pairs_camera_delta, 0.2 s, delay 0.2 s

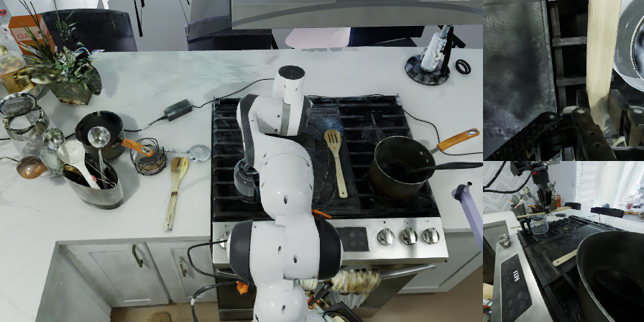R 123 -32 1306, -1 57 82, -100 -5 3, 19. Camera 1206, 0 -59 -81

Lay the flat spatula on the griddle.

position x=+64 y=-15 z=+23 rotation rx=-1.1 ry=-1.9 rz=-3.4 grip=-19
